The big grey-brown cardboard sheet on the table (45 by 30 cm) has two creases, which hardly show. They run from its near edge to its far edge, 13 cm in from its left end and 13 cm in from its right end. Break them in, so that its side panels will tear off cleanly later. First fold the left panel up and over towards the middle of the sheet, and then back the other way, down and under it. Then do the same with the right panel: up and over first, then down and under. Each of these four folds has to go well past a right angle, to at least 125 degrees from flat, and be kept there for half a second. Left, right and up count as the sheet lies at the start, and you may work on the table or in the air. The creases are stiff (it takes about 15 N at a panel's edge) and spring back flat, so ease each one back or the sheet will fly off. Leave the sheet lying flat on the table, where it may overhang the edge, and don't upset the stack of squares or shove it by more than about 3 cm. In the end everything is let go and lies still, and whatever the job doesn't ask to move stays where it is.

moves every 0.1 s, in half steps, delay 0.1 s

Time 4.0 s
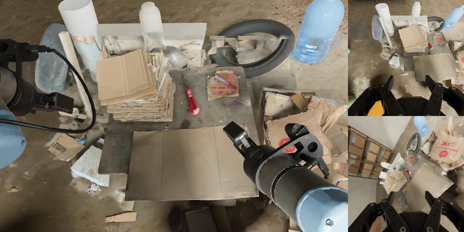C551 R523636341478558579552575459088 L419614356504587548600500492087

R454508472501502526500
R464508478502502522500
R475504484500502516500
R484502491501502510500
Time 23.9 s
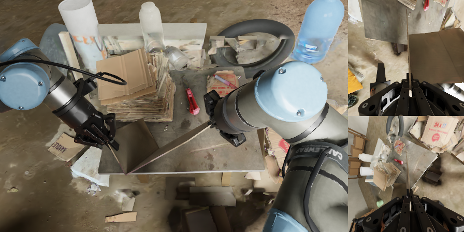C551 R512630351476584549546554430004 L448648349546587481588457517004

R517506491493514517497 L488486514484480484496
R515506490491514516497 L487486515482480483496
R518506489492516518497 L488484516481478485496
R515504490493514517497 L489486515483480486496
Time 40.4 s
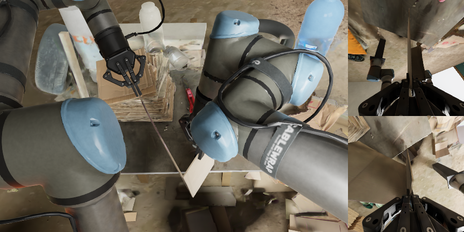C551 R503642336477595478583507445004 L464632380539570440589487543004

R526494508502532508496 L477500496500480496496
R524492507502528508496 L481500496500482496496
R523492508503530506497 L480500495500482496496
R523492508502532508497 L480500495499480493496
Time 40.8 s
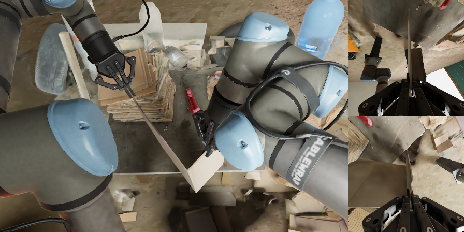C551 R508641337470594484572511431004 L460632379547569445584484553004

R523492508502528505497 L481500496498484495496
R523492508502528508497 L483500497498482495496
R523492508502532508497 L481500496498480495496
R520494509502528508497 L481500496498482495496
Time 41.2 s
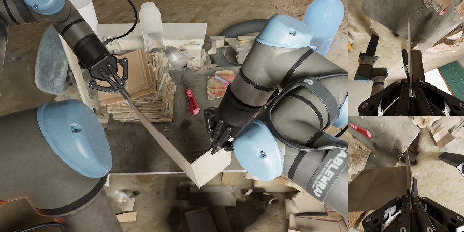C551 R512640339464593491557515419004 L456632378555567451577482561004

R518494508503530506497 L484500496500482496496
R522496510503532506497 L482500495500480496496
R527494513503544511497 L479502493498474495496
R526492515503542511497 L480500495498474495496
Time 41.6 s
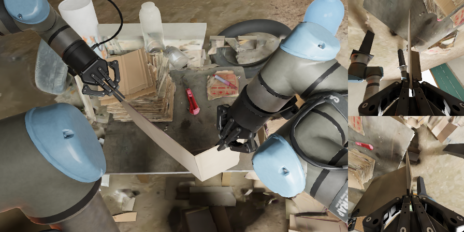C551 R516640340459591501539518410004 L453633377563565458568480571004

R525494516503544511497 L482502495498474495496
R523494515503544511497 L482500492499472493496
R521496516503544511497 L484502491499472493496
R519494515503542511497 L487500490499472493496
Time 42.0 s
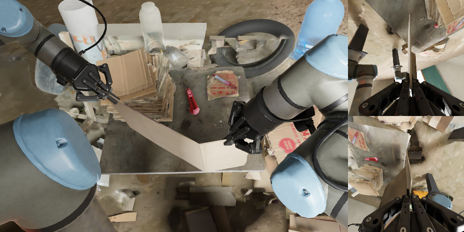C551 R520639343455588514512521403004 L449633376571562468555479581004

R518494517503542511497 L489502491498474495496
R515494518503544511497 L491502491498474495496
R513496519503544511497 L491502491498474495496
R512496520503542511497 L494502490500474496496
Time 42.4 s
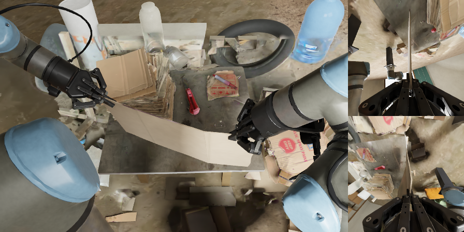C551 R523638346455585528484523404004 L447634375578560480540477589004

R510496519502542513497 L497500489500474496496
R509496521502542513497 L500502488500474496496
R504496521502544513497 L501502487498472495496
R503496523503544511497 L503502486498472495496
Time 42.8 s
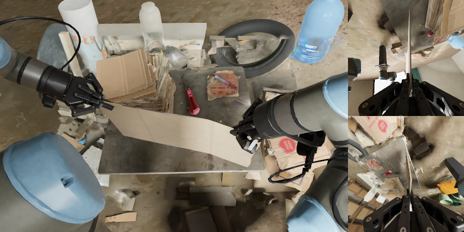C551 R525638350458581541457522412004 L447634372582557493524477594004

R501496523503542511497 L506502485498472495496
R500496525502542513497 L509502484500474496496
R495496525502542513497 L512502484500474496496
R493496524501542514497 L512502484500474496496
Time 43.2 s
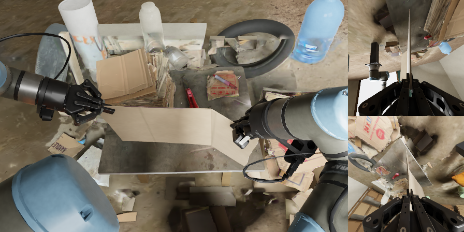C551 R526638354466578552434520427004 L448634370583555507507477597004

R491498525504542514497 L514502483500474496496
R490498526503542515497 L518502480500474496496
R487498527502542513497 L521502480500474496496
R484496528501542514497 L521504480498474495496
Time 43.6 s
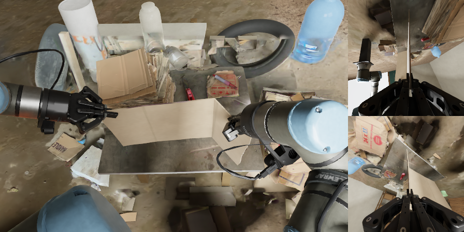C551 R525638359475575562416514448004 L450635367582553521491476597004

R482496529501542514497 L522504480500474496496
R480496528501542514497 L525504480500474496496
R486496517501526510497 L518502485501482498496
R484496516501524510497 L517502486499484497496
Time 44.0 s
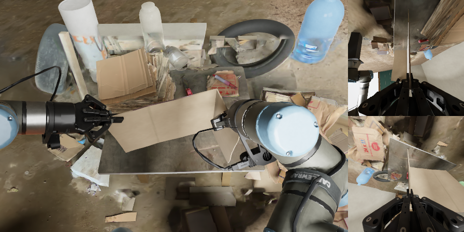C551 R523638364486573567404508472004 L454636363579551534475476594004

R485496519501524510497 L517504486499484497496
R484496521501526510497 L519504486499484497496
R484496516500522509497 L517504486501484498496
R485496514500522509497 L517504486501486498496
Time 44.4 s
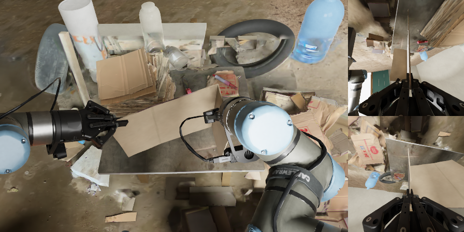C551 R521638367493572569401503487004 L457636361576550542466477591004

R484496516500524509497 L519504486502484497496
R486496513501518507497 L515502490499488497496
R487496511501514507497 L514502492499490497496
R485496510501514507497 L512502491501492498496
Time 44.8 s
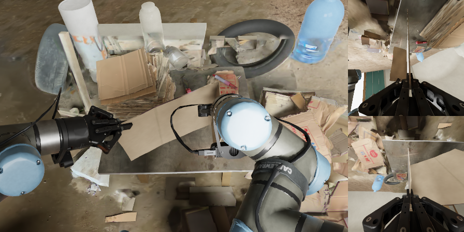C551 R519637370499571570400499500004 L459637359573549548458476587004

R484496512501514507497 L515504490501492498496
R485496510499514506497 L512502491501490498496
R488496509500512504497 L511502492499492497496
R489496508500510504497 L510502494501492498496
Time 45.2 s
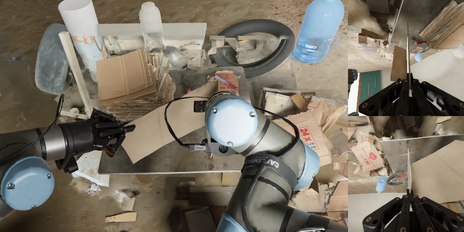C551 R518637372503572570401495509004 L461637358570548553453476585004

R490498506501506503497 L506502497
R489498503500506504497 L507502495501496498496
R491496504500506504497 L507500495501496498496
R491496504500506504497 L509500496
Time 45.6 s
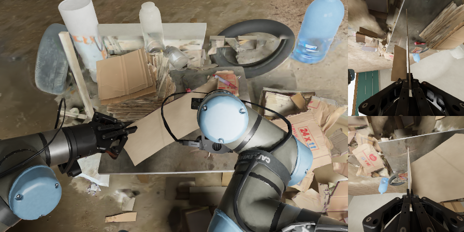C551 R517637373506571570401494515004 L462638357569547555450476583004

R491498504500506504497 L508500498500496500496
R489498503500506504497 L506500497499496497496
R489498503500506504497 L507502495
R489496503 L506500497
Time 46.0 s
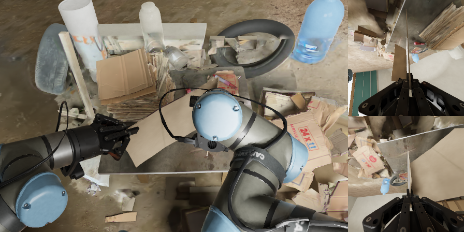C551 R516637374508572569402492519004 L463638356567547557447476582004

R491496504501504503497 L506502497500498500496
R491496504501504503497 L506500497500496500496
R491498504500506504497 L507502495
R490498501 L507500495501496498496
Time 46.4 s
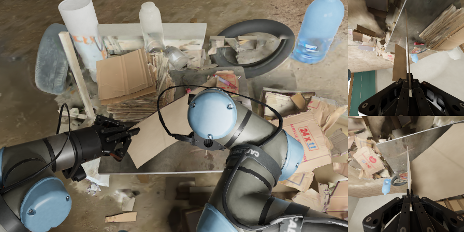C551 R516637375509571569403491522004 L464638356566547558446476581004

R490496501500504504497 L507500495
R490496501498504503497 L506500497
R489498503500506504497 L505500498501498498496
R489498503 L505500498
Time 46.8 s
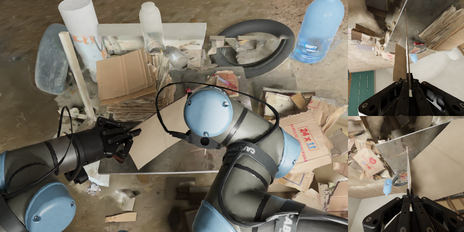C551 R515637376511572569404490525004 L465638355565547560444476580004

R493498501 L505500498
R493498501
R492498498
R492498498
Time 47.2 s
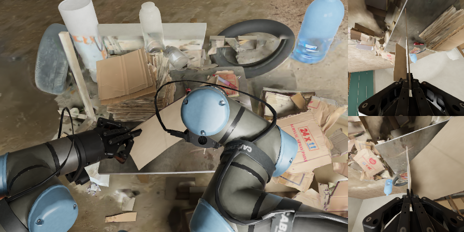C551 R515637376511572569404489527004 L465638355565546560444476579004

R492498498
R494498499
R494498499
R492498498
R492498498
R492498498
R494498499
R494498499
R492498498
R500498491505484496497 L495502504504504500496
R506500485509470491497 L487504507509508500496
R510500478514460487497 L481506510513512501496
R510500478515460486497 L479504509515512502496
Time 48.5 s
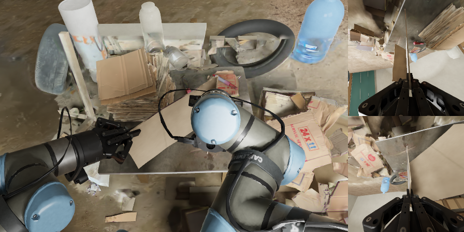C551 R516637375506569572402492516004 L464639355567545560446474580004

R510502478516460484497 L479504509515512502496
R512504479516460484497 L478506506515512502496
R512506479514460483497 L478508506513514501496
R512506479514462483497 L479510504513512501496
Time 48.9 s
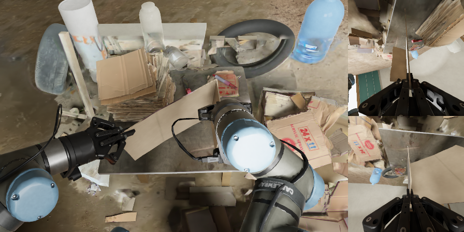C551 R519638371495561579400502492004 L460640357571540558452466581004

R511508481513462480497 L479510504513512501496
R511508481513462480497 L481512501514512503496
R511508481513462480497 L479512500514512503496
R509508480513462480497 L480514498514512503496
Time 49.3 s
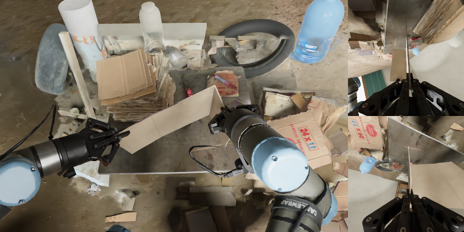C551 R522639368483555582406516469004 L456642357575536556459458581004

R508508482514464478497 L480516498515510502496
R508510482514464476497 L481518496514512503496
R508510482514466476497 L482518495514510503496
R508510482514466476497 L483520493514512503496
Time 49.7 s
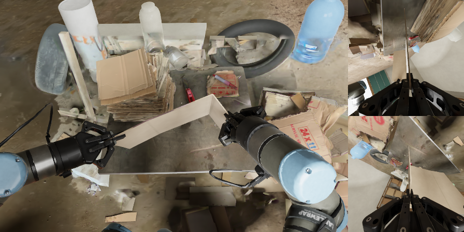C551 R524641365473552581419533452004 L452645357578532554465450579004

R507510483515466474497 L485520494515510502496
R505512482513466473497 L485522494515510502496
R505512482514468471497 L486522492514508503496
R504512481514468471497 L487524490516510504496
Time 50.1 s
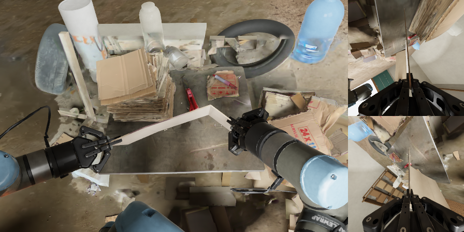C551 R525643362464550579437549440004 L450649356580529552471442576004

R503512483514470471497 L487526490516510504496
R503512483512470470497 L487526490517510503496
R503514483512470470497 L490528490515508502496
R503514483513470468497 L491528488514508503496
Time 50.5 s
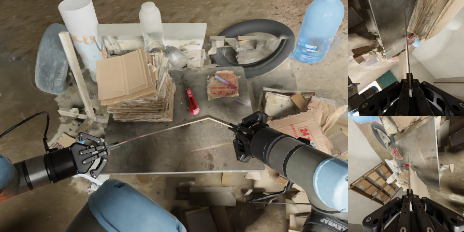C551 R526646359459551576459564435004 L447653355583525550477434571004

R501516482513472468497 L492530486514506503496
R499514481514474467497 L492530486516506504496
R500510488508482477497 L495520493511504501496
R497510489508484477497 L495518493511506501496
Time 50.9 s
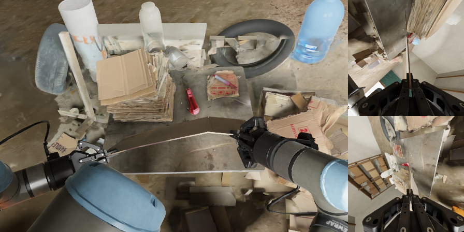C551 R526649356457553573484575436004 L446658352584523549481427566004

R498512487508482477497 L496522491511506501496
R497508489509484480497 L496520491511504501496
R498510487507484479497 L496520491510504503496
R495510488509484475497 L496522491511504504496
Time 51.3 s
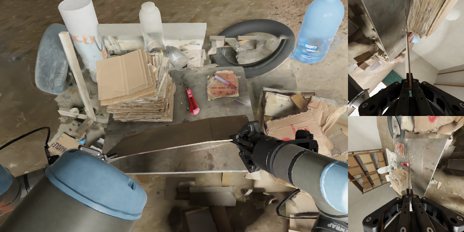C551 R526651354457556571501579439004 L445662351585521548484423561004

R497510489508484477497 L496522491511504504496
R498504495504492489497 L497512496
hold
R500498500500500500540
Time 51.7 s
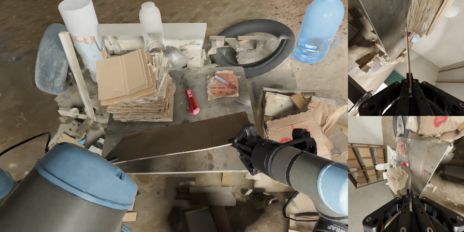C551 R525652352458558570514580442004 L444664350586520548487419557004

R502498501502500501540
R502498501502500501540
R500500500500500500527
R500500500500500500514
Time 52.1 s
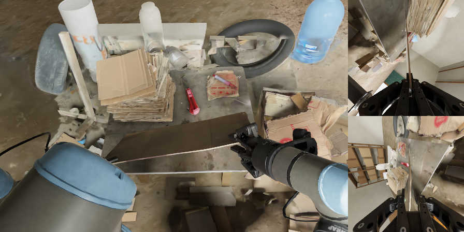C551 R525652352458557570514581443036 L444665350586520548487419557004

hold
hold
hold
hold
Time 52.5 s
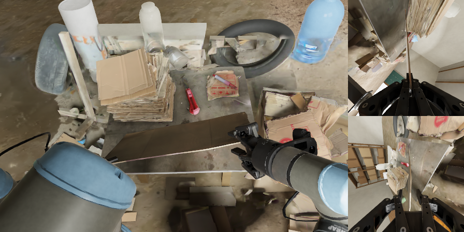C551 R525652352458557570514581443045 L444665350586520548486419557004

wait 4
R499494490500500500540
R497486480500500500540
R495480472500500500540
R497480473500500500529
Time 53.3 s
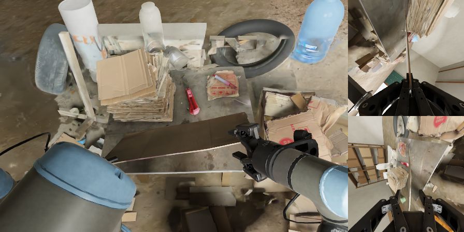C551 R525651350458557570514581443065 L444665350586520548486419557004

R497482473500500500517
R499484474
R497486477 L502510497506502501496
R499488481 L502522492511502504496
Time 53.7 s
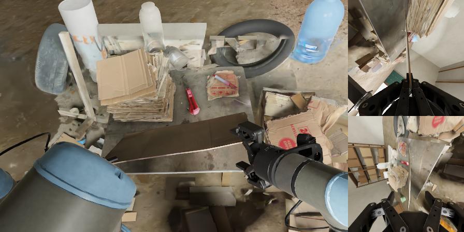C551 R524648345458557571514581443088 L444665350586520548487419557004

R498488483 L504532489515504506496
R498488483 L503532486517504507496
R498490487 L503522490511504504496
R498494495 L505522491511504504496
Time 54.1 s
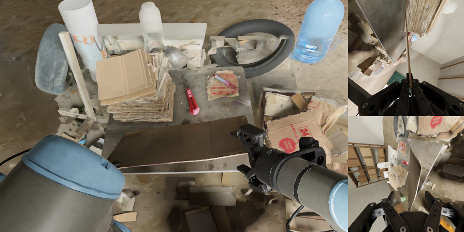C551 R524646342458557570514581443088 L444669348586518548491414550004

L506526494510502503496
L508534491513504505496
L505534491513502505496
L505532491513504505496
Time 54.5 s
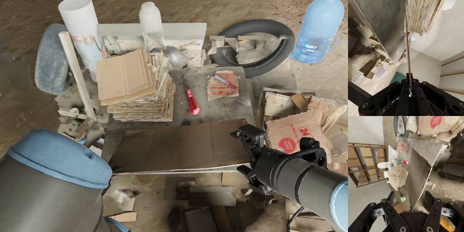C551 R524645342458557570514581443088 L445674347586517548494410543004

L504522493510502503496
L506522494508502502496
L505526496508500502496
L507534495511500501496
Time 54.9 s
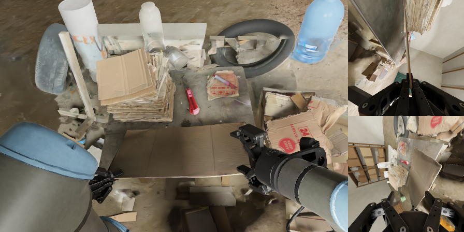C551 R524645342458557570514581443088 L445679346586517548497407537004

L507534495512500502496
L507532495512500502496
L506532497512502502496
L505522496509502500496
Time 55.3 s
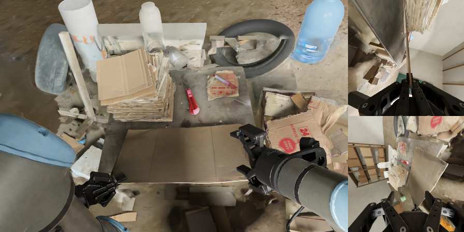C551 R524645342458557570514581443088 L446685345586514549499405530004

L506524497509500500496
L506526497508500502496
L508534498509500500496
L505532498509500500496
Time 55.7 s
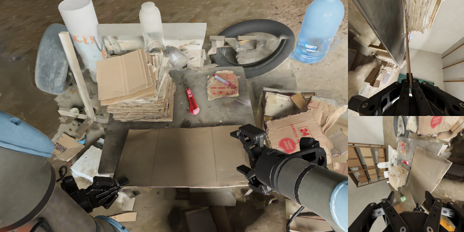C551 R524645342458557570514581443088 L447689345586513549500403525004

L508532498509500500496
L507532499511498501496
L507526499509500500496
L505526498507500499496
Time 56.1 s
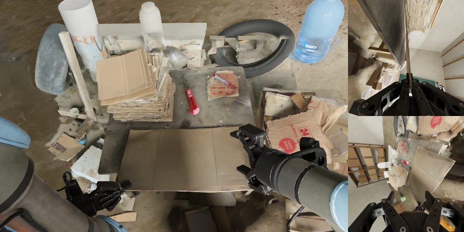C551 R524645342458557570514581443088 L448695345586510550501402519004

L505526498507500499496
L507532499509498500496
L509532500509498500496
L506530501509498500496
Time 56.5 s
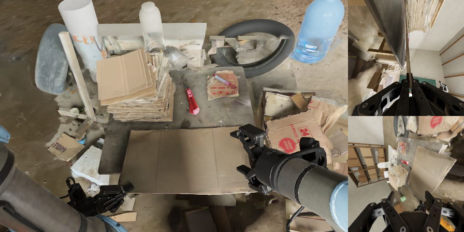C551 R524645342458557570514581443088 L449700345586508551501401514004

L507528499507500499496
L507526499507500499496
L505516498
L504514500504500500496
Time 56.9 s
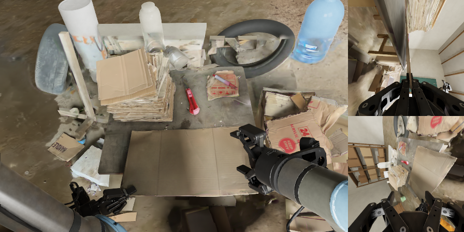C551 R524645342458557570514581443088 L449705345585505552501400509004

L503514499503500499496
L504518500505498498496
L503516502
L503514502504498500496
